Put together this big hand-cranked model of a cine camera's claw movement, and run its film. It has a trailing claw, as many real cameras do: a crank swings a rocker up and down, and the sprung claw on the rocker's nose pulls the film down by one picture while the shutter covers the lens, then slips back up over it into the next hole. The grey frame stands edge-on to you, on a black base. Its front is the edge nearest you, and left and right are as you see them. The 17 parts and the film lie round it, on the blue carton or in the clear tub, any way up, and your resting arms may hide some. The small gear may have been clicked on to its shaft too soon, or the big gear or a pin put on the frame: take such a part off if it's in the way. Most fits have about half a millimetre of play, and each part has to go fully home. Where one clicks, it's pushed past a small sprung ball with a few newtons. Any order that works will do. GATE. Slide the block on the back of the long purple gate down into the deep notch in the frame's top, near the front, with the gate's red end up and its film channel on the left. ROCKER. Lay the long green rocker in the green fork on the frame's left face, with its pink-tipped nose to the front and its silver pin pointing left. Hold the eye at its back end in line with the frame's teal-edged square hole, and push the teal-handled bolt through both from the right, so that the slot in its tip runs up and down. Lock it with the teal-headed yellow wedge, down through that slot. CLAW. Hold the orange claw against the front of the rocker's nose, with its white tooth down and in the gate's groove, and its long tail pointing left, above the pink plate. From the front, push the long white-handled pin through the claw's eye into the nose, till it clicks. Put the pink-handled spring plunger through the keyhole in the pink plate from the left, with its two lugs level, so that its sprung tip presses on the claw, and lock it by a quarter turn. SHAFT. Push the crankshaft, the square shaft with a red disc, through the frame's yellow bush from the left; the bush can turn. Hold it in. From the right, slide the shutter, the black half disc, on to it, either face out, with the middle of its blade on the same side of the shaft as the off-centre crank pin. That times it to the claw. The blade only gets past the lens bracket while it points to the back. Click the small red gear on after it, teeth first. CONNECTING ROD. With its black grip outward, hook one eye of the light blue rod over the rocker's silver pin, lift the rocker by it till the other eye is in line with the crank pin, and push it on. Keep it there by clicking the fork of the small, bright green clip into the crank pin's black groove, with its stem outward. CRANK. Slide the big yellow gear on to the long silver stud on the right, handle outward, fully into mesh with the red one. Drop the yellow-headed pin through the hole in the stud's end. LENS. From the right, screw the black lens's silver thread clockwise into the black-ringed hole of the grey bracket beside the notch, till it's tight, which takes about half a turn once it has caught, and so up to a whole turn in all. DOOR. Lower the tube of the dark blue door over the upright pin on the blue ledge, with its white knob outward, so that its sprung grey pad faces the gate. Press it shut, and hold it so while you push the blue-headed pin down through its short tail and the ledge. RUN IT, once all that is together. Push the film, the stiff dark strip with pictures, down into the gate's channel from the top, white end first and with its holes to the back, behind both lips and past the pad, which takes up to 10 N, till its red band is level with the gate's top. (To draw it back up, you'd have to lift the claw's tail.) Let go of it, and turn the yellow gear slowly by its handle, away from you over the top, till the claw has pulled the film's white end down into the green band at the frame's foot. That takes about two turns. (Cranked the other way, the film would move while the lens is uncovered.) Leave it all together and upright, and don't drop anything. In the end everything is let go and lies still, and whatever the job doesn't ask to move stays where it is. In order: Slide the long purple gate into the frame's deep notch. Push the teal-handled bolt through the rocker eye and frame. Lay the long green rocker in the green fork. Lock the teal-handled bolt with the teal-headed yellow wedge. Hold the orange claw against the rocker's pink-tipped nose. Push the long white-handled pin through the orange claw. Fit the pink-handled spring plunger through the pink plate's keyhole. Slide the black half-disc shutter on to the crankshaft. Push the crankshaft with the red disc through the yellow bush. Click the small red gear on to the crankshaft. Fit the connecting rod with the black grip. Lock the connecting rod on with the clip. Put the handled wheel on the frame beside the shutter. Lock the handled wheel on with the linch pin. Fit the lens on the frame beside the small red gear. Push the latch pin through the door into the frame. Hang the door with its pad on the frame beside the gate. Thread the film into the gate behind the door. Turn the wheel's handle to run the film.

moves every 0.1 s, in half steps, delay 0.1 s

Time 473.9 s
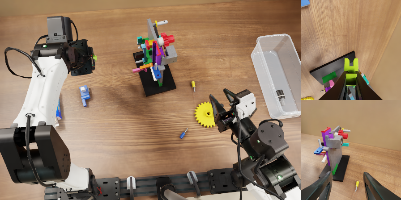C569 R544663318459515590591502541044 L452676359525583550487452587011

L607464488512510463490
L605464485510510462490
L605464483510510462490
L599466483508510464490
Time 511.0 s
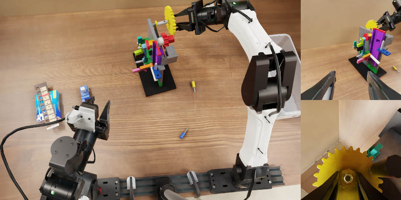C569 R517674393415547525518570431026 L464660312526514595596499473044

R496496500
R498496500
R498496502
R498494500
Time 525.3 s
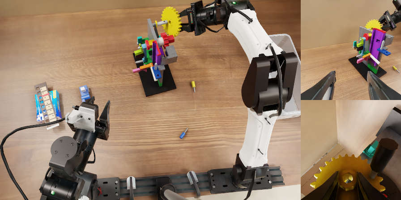C569 R517673391418551525519567428025 L464660312526514595596499473044

R529498520502526468490
R531494524502532460490
R535488526504538456490
R539478528506540454490
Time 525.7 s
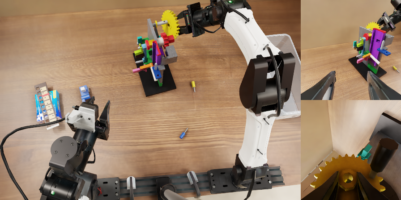C569 R516677391428563528523560424025 L464660312526514595596499473044

R543472526506542454490
R541464526510536466490
R533464524511528477490
R527464519511522485490
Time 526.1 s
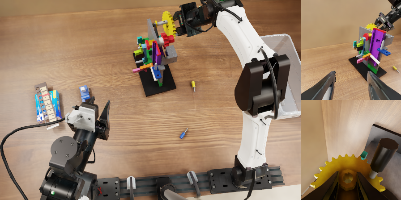C569 R516679392442575533525555420025 L464660312526514595596499473044

R525464517511518489490
R525464515513514491490
R525462515512512493490
R525462513512510495490
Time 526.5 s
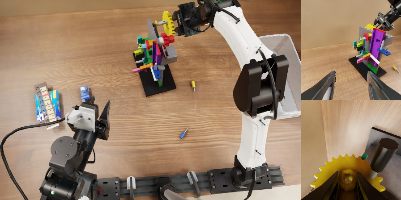C569 R516679392446576535524554419025 L464660312526514595596499473044

R525462513512510495490
R525462513512510495490
R525462513512510495490
R525466513510510497490
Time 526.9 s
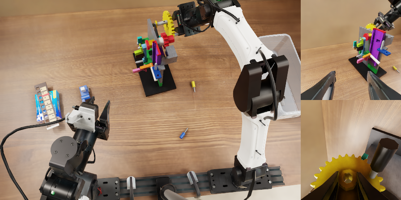C569 R516678392447577536524555420025 L464660312526514595596499473044

R521470511508508498490
R519482511506506498490
R517502511500506496490
R512514509
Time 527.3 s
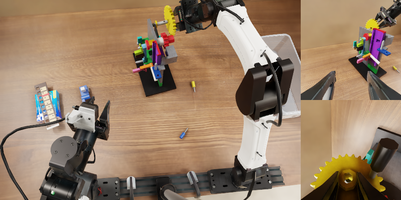C569 R517672392447574541522559422025 L464660312526514595596499473044

R510512507
R508518504
R506518502
R504518502
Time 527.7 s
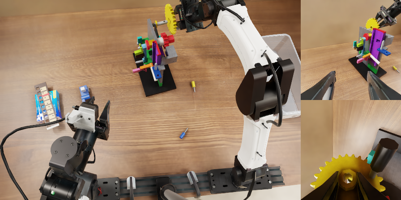C569 R518671393448574542522559422025 L464660312526514595596499473044

R502518502
R500518502
R500516500
R500510500
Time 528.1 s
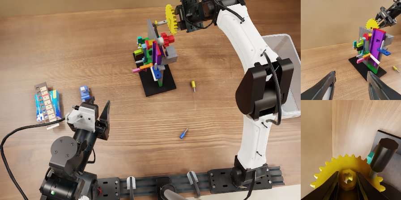C569 R518673393449575541522558421025 L464660312526514595596499473044

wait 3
R496500500
R494500500
R494500500
R492500498
R492500498
R492498498
R492498498
R492500498
R496500500
R496498500
R496498500
R496500500
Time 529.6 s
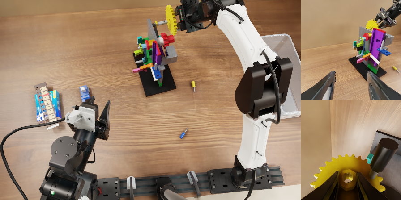C569 R518673394449575541521558421025 L464660312526514595596499473044

R496500498
R496502498
R496502498
hold
hold
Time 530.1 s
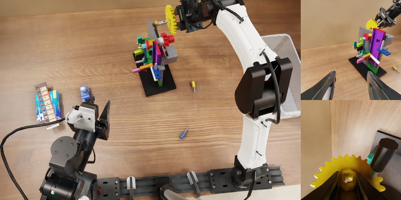C569 R518673394449575541522558421025 L464660312526514595596499473044

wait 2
R498502498502500500504
R496504498
R494504496
R496506492
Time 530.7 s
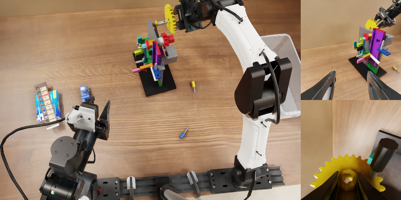C569 R517673394449575542522558422025 L464660312526514595596499473044

R498504494
R498504494
R498504494
R498504494
